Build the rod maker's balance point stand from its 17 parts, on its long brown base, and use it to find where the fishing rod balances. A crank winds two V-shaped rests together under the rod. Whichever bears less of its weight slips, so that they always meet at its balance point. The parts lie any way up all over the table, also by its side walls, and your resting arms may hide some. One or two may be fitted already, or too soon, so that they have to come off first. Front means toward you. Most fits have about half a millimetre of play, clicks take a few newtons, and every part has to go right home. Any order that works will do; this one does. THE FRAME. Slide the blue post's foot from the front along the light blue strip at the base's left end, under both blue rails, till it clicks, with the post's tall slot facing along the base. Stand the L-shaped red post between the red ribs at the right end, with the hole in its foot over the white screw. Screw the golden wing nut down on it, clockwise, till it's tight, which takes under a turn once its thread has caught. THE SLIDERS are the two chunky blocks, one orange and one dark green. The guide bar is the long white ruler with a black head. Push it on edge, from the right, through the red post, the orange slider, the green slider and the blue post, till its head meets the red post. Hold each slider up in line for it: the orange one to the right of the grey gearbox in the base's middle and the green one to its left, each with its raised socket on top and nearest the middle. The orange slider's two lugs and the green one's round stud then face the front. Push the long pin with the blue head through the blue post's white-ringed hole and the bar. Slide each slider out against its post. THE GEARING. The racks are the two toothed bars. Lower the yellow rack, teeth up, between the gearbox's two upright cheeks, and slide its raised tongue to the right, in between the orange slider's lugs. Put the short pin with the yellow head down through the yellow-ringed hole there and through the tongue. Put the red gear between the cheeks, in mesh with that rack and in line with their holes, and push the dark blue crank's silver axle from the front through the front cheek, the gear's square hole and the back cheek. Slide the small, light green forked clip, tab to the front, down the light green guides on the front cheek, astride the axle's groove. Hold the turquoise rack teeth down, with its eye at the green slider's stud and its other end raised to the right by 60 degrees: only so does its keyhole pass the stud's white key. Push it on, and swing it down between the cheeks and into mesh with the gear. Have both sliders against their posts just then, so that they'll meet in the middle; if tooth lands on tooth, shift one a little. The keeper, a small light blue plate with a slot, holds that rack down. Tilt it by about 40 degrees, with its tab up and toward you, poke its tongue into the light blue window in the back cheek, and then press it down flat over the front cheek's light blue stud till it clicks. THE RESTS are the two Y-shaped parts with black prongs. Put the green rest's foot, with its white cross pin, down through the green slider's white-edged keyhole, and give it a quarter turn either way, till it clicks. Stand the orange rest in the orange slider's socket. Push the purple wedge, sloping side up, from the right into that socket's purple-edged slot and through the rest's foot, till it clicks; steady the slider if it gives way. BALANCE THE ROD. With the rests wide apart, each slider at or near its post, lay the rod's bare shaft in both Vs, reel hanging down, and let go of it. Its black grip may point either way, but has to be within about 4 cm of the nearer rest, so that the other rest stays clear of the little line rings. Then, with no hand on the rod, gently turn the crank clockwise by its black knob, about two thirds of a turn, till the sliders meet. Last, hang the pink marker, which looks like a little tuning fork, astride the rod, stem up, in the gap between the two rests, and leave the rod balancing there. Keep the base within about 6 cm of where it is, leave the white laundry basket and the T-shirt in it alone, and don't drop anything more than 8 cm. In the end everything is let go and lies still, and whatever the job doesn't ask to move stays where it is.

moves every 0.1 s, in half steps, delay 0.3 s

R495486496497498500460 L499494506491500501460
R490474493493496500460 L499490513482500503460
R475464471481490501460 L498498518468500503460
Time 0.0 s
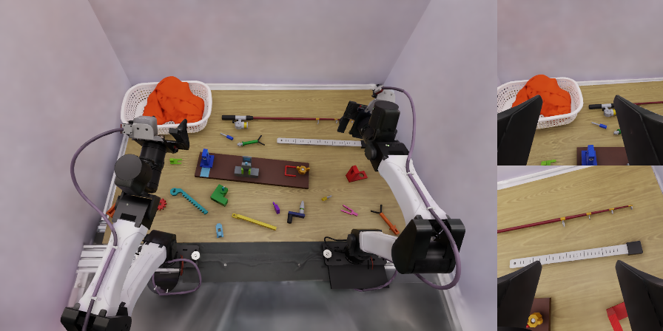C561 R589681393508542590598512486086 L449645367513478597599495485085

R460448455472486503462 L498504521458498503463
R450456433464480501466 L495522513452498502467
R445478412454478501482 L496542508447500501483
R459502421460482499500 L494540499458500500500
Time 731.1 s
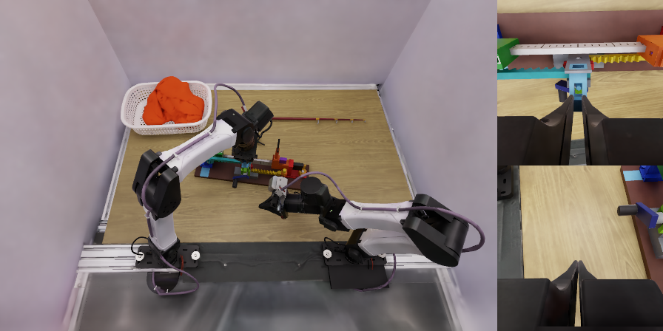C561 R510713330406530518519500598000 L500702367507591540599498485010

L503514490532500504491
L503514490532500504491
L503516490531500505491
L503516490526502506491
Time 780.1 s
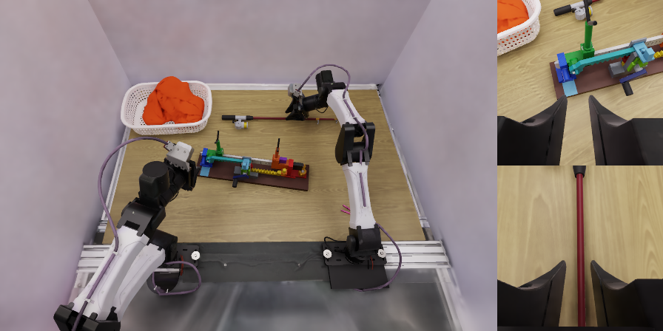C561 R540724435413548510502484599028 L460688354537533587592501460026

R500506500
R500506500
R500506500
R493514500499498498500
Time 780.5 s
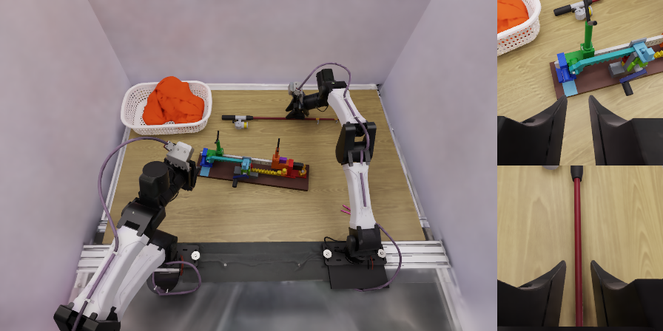C561 R540723436413548510502483598028 L460688354537533587592501460026

R484524502
R478532503
R474544501
R470550499496496498500
R469558498495496496500
R472562495492496496500
R476562497492498496500
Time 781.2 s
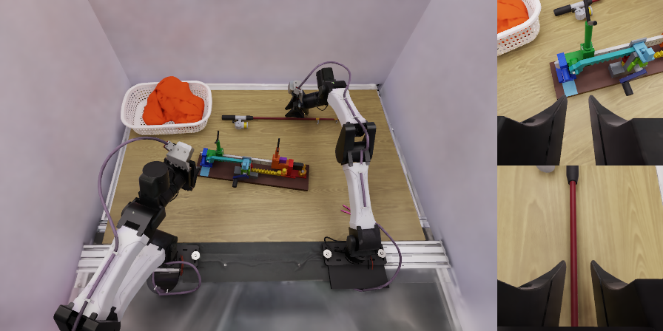C561 R538722437412547512502480598028 L460688354537533587592501460026

R480554500495498496500
R480550500495500496500
R478550501
R482552498495498496500
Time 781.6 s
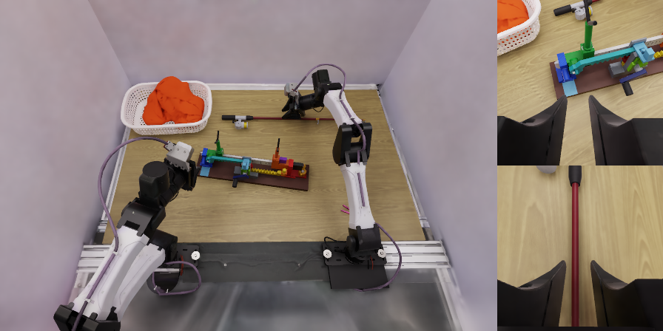C561 R536726437412547510501482598028 L460688354537533587592501460026

R484554494492498496500
R487554492492498496500
R490548493492498496500
R490542493492498496500
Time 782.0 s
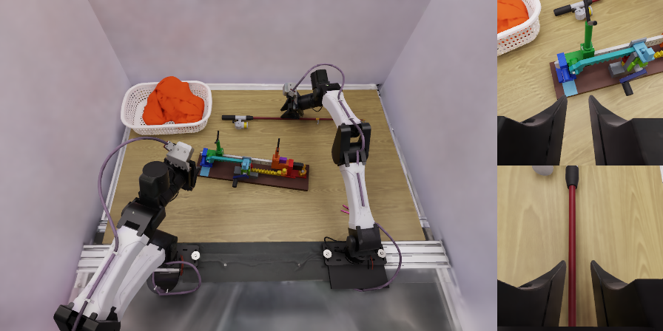C561 R535726438412547511501480598028 L460688354537533587592501460026

R490542493493498497500
R490540490492498496500
R494530487493500497500
R496516491
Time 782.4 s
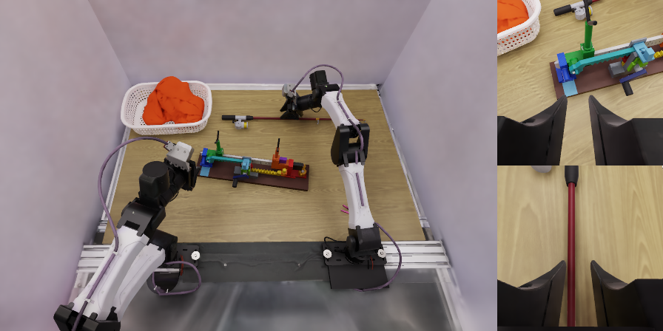C561 R534728438413547511501480598028 L460688354537533587592501460026

R501506494
R506498501
R504498499
R504498499
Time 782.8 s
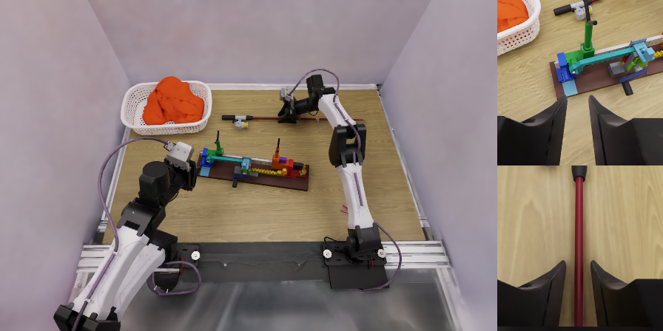C561 R533732437413548508500483599028 L460688354537533587592501460026

R504498499
R504498499
R504500499
R504500499
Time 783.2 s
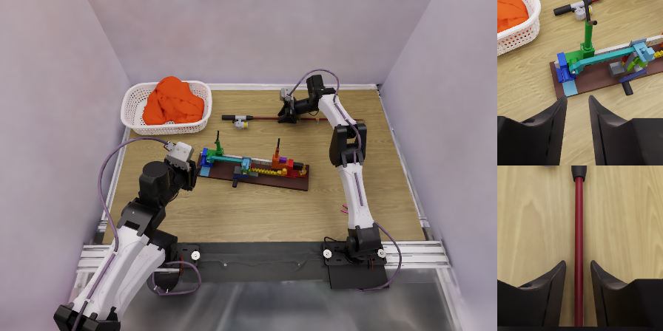C561 R533732437413548509500483599028 L460688354537533587592501460026

hold
hold
R506496501
R507494503
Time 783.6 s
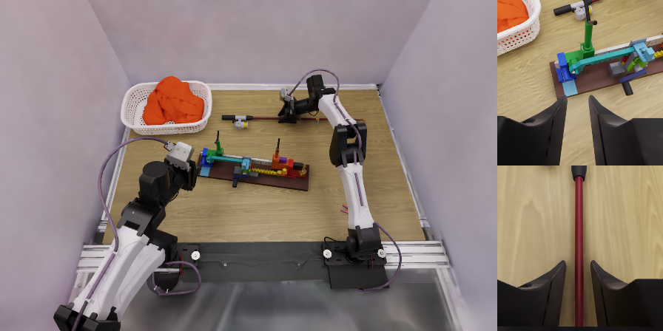C561 R533732437413548509501483599028 L460688354537533587592501460026

R506494501
R506494501
R504494502
R504494502
R504494502
R504494502
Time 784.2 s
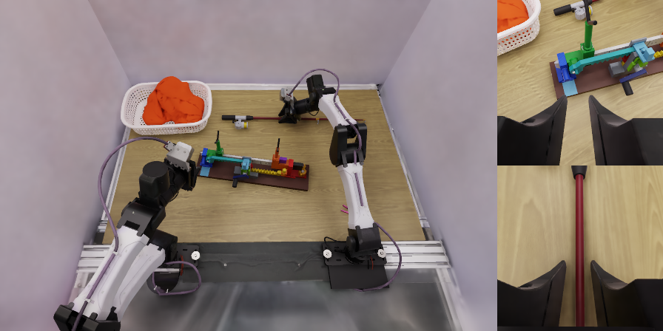C561 R533732436413549509501484599028 L460688354537533587592501460026

R502494503
R499494506
R497494507
R496494508
R496500505
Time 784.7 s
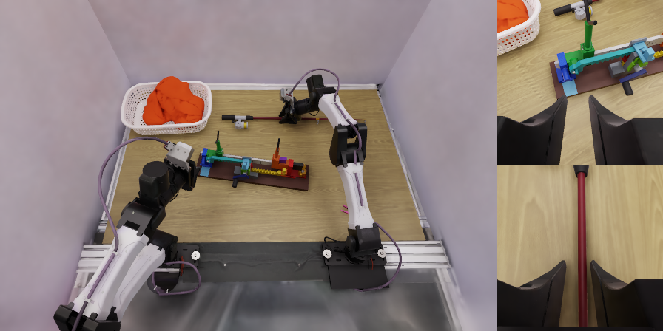C561 R534732436414550508501486599028 L460688354537533587592501460026

R497504502
R496504501
R496504501
R496500501
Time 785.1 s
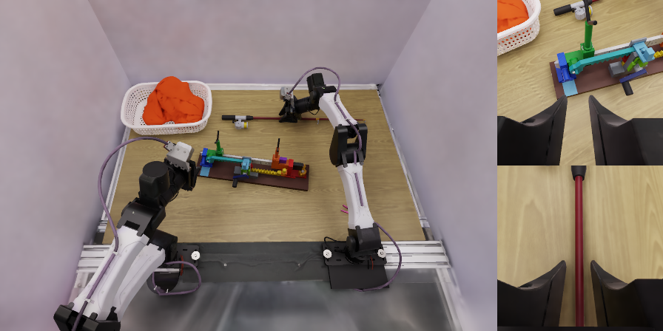C561 R534731436414550509501484599028 L460688354537533587592501460026

R496498501
R496498501
hold
hold
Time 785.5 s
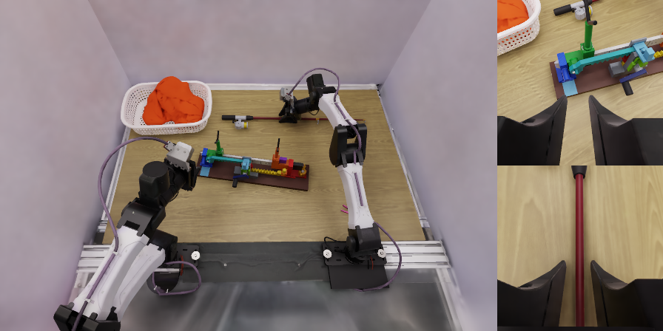C561 R534732436414550509501484599028 L460688354537533587592501460026

hold
R500504497
R500504497
R500504497
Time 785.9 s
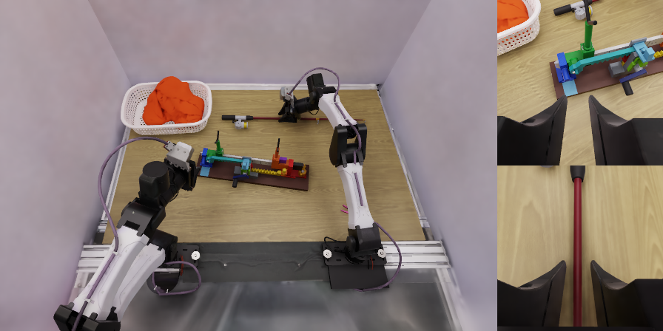C561 R533731437413549509500483598028 L460688354537533587592501460026

R500504497497500500471
R500504497497500500471
R500504497497500500482
R502504499497500500491
R502502499499500498491
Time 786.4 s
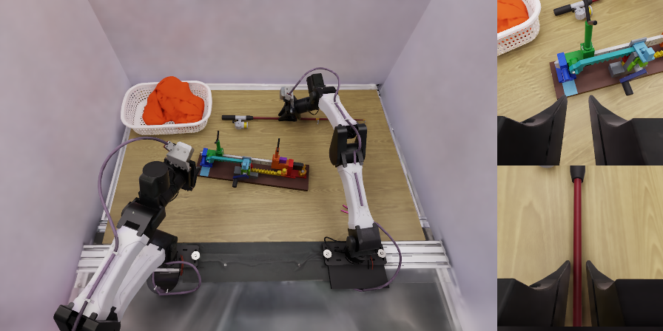C561 R533731437413548509500483598014 L460688354537533587592501460026

R502502499499500498491
R500504497
R500502497
R503502498
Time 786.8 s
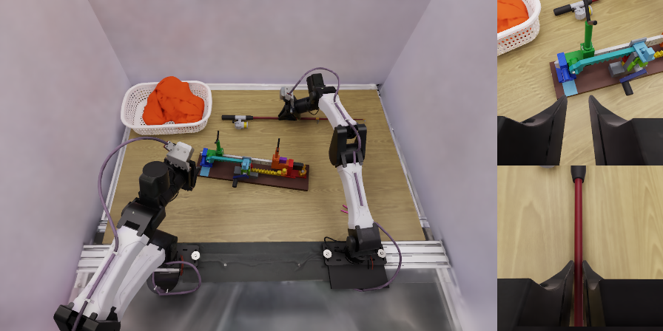C561 R533731437413548509500483599010 L460688354537533587592501460026

R503502498
R503504498
R500502497
hold
R502502499
R503504498
R503502498
R500502497
R500502497
R502502499
R504502499
R503496498
R502486499
R500480497
R502472499
R501470502
R502472503
R500472510506504501491
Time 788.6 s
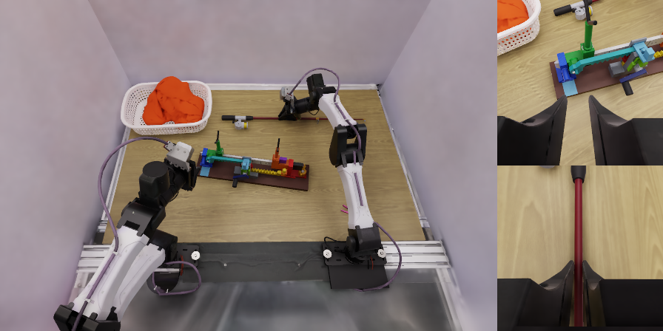C561 R533731437413548508500483599010 L460688354537533587592501460026

R499472516508504501491
R499472516508504501491
R499472516508504501491
R499472516508504501491
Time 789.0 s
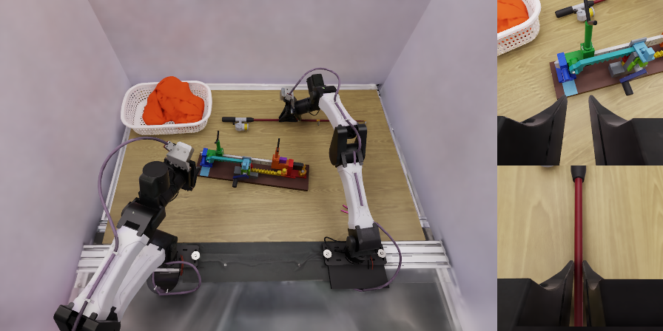C561 R533731435413549507500486599010 L460688354537533587592501460026

R499472516508502501491
R498474514508502501491
R499474513508500501491
R498474511508500501491
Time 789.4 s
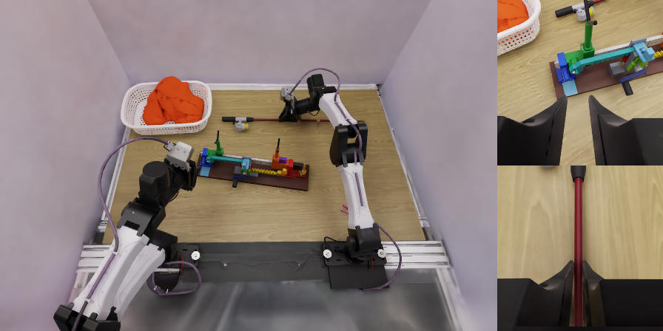C561 R533731435413549507501487599010 L460688354537533587592501460026

R499474508508500501491
R496478505507498503491
R495480503
R496486501
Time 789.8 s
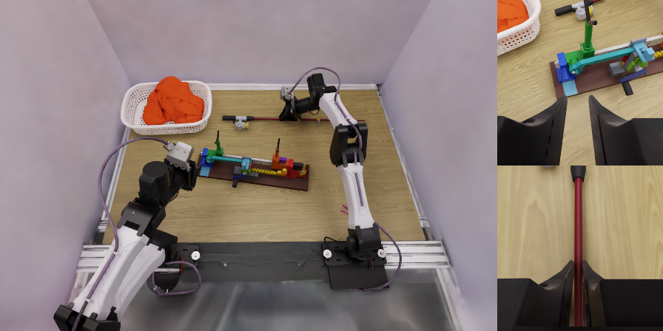C561 R534731436414550509501485599010 L460688354537533587592501460026

R497490500
R496492498
R497496495
R495500493
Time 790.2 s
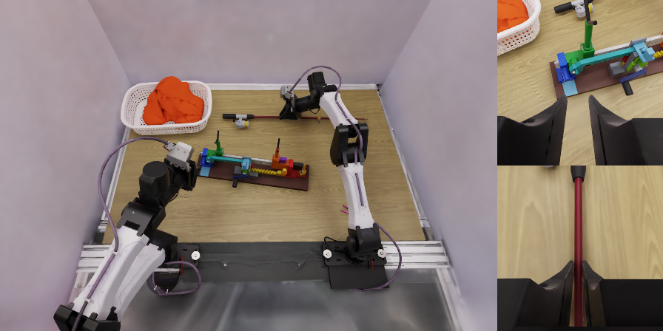C561 R534728437414550510502483598010 L460688354537533587592501460026

R497500495
R497500495
R497500495
R497500495
R498502497
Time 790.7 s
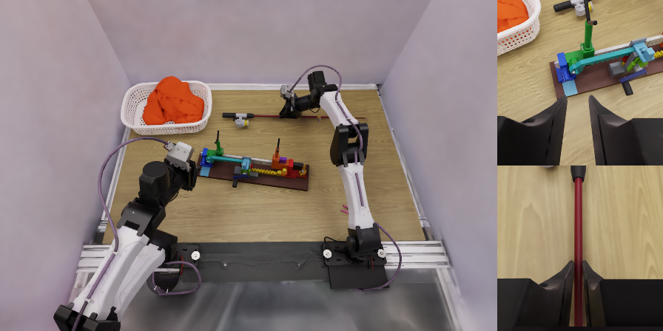C561 R534728437414550510501482598010 L460688354537533587592501460026

R500504497
R500504497
R500504500
R500504500
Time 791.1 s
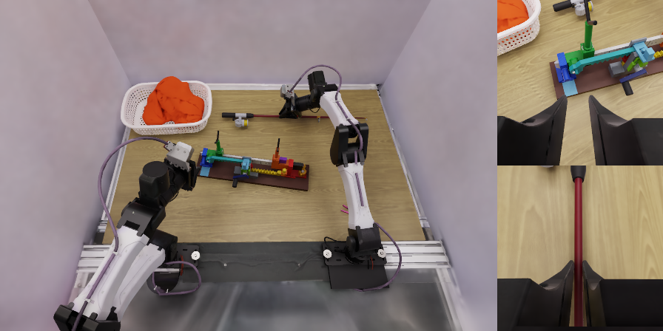C561 R533727437413549509501483598010 L460688354537533587592501460026

R500504500
R503488500
R503472500503502500491
R502440506510502500491
R499420506517500500491
R499388516531502495491
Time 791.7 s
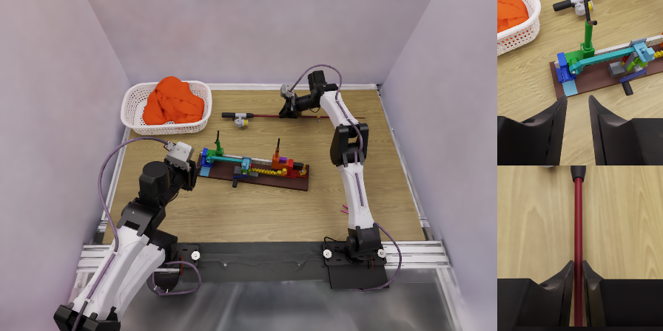C561 R533726437413549509501482598010 L460688354537533587592501460026

R501368522540502491491
R502362523547506484491
R501370529551508478491
R495382528553510474491
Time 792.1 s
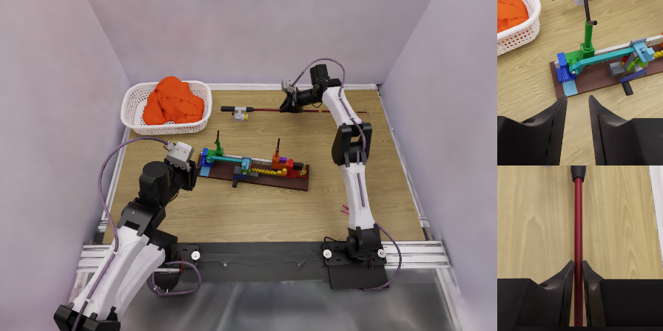C561 R533713438413547514501473596010 L460688354537533587592501460026

R489388525555510473491
R482390520555512473491
R480386514555512473491
R475386506555514473491
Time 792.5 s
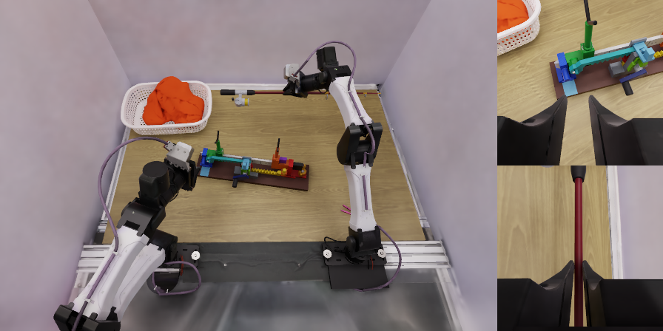C561 R533692440416548526500452588010 L460688354537533587592501460026

R472384503555514473491
R464394491551516476491
R460398485549514480491
R454412474546514482491
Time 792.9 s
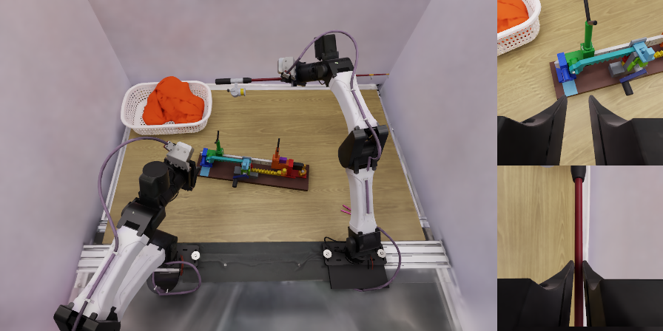C561 R528674437421549537495434575010 L460688354537533587592501460026

R448414468546512485491
R448428468542512487491
R446438469540510491491
R457452481535512494491
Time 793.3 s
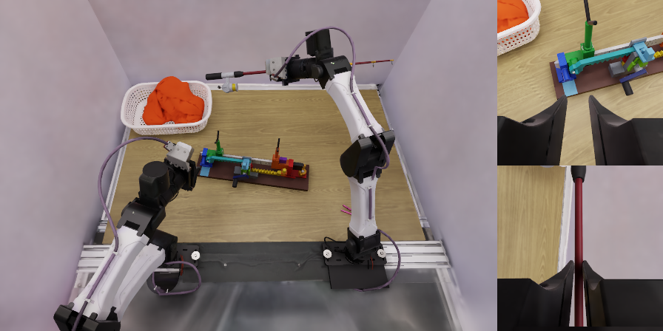C561 R520661429424548544488423563010 L460688354537533587592501460026

R460464482534510496491
R456470480535510497491
R459472480533510498491
R451470473537508501491
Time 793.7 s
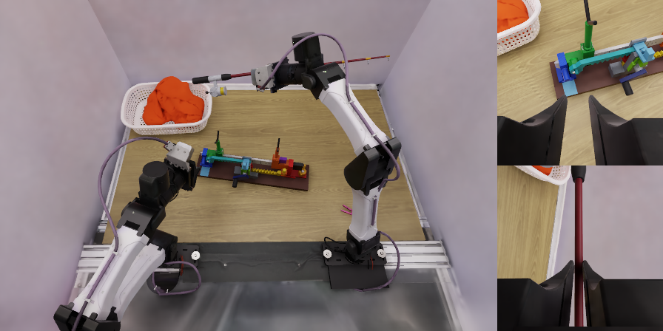C561 R510655419424546547484417554010 L460688354537533587592501460026

R447468471541508505491
R455472478539508507491
R454476474542508507491
R454476474544508510491
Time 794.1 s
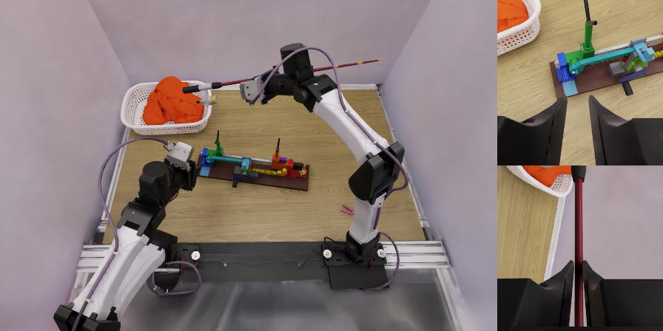C561 R502657410423544547479414547010 L460688354537533587592501460026

R461480476543510511491
R462482471545510515491
R464482469550512518491
R473482475548514520491
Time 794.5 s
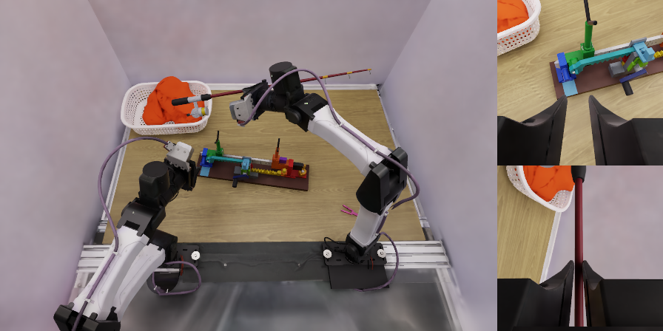C561 R495660401421540546477411539010 L460688354537533587592501460026

R481482470551514523491
R490480468554516528491
R499478471553518529491
R510478469552520532491
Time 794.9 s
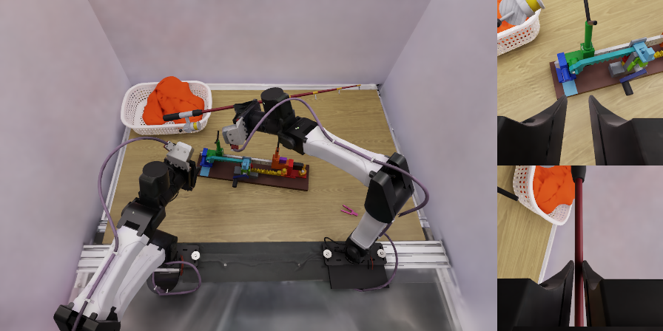C561 R488667390418533547477406525010 L460688354537533587592501460026

R518476467553522533491
R529474472549524534491
R535472477543524533491
R538464488539524534491
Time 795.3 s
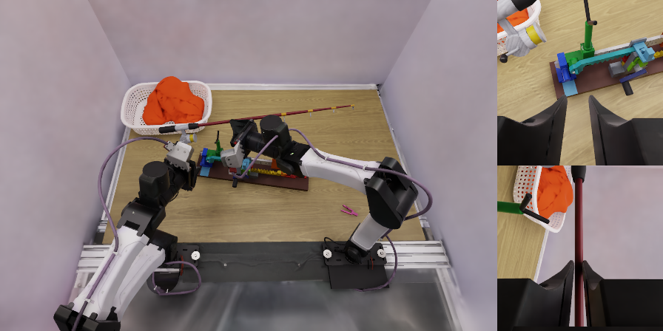C561 R487675383416523550480403512010 L460688354537533587592501460026

R540464494535524532491
R537470496528522529491
R533476498523522525491
R527480503518520522491
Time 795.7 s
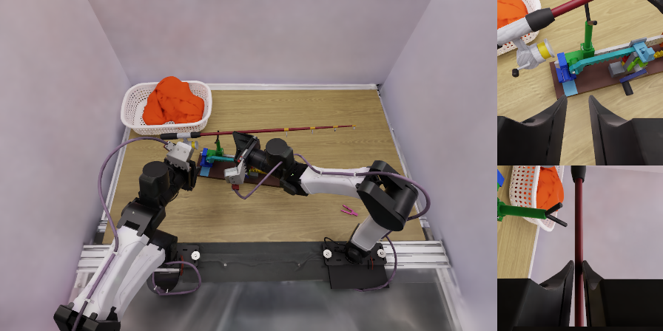C561 R489680376416510554487401498010 L460688354537533587592501460026

R523490505514520517491
R523500508512518514491
R525510507509518513491
R523516505508518511491
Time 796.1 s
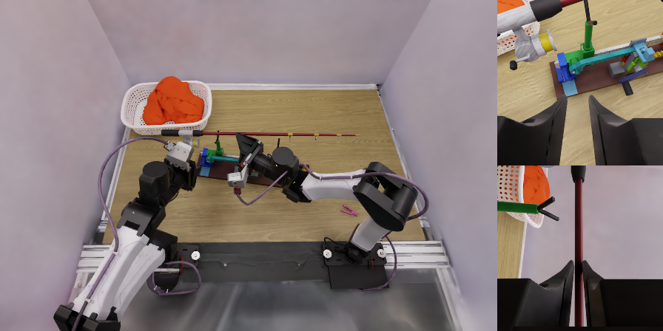C561 R491677374417501555493401491010 L460688354537533587592501460026

R523516505507518510491
R522508507507518510491
R522500507506516513491
R521496509506516513491
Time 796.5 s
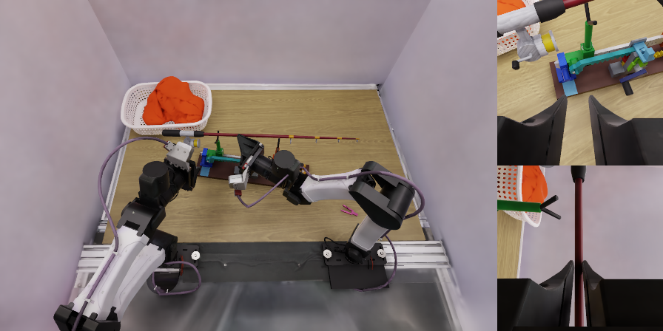C561 R492680374417500556494401490010 L460688354537533587592501460026

R520498510505516511491
R520502510504516509491
R517504510504516509491
R517500510503516508491
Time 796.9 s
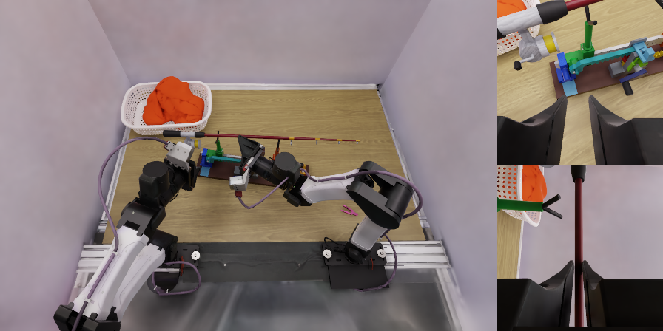C561 R492680373417498556495401489010 L460688354537533587592501460026

R516490508506514508491
R515476507507510510491
R511474505507508510491
R505482504505504507491
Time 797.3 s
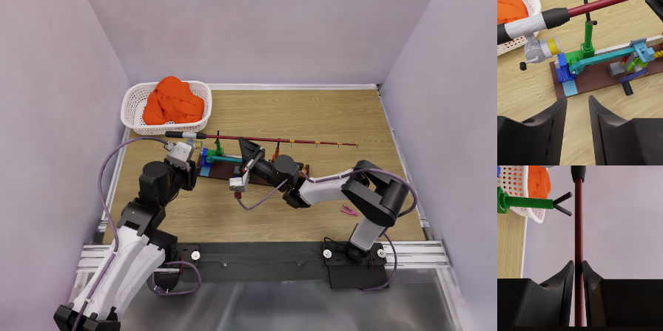C561 R493683374419499559494401490010 L460688354537533587592501460026

R501492502
hold
R496504498
R496506498
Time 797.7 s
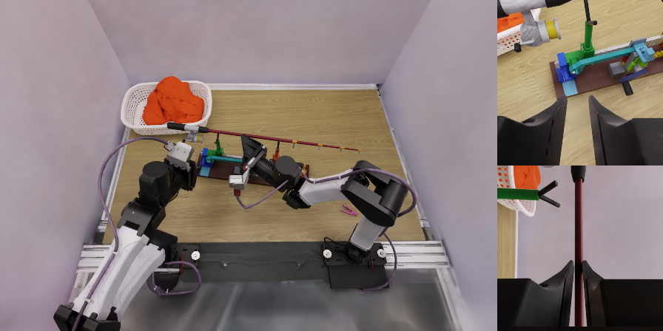C561 R495680375422493562498401486010 L460688354537533587592501460026

R496506498
R496506498
R496506498
R497504500
R497504500
R497504500
hold
R497512500
R497522500499498498491
R497534500
R499534498497498500491
R500518497
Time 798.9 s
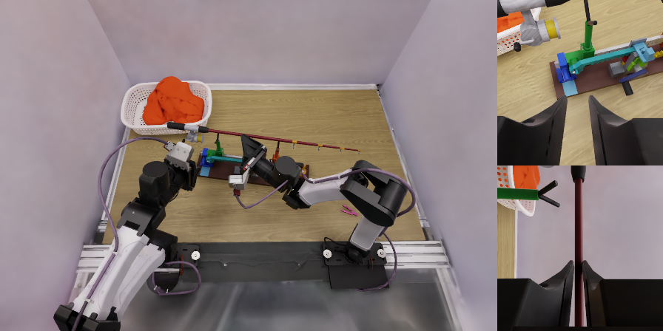C561 R495681375422494562497401487010 L460688354537533587592501460026

R500506497
R500498497503498508491
R500504497502498506491
R500504497
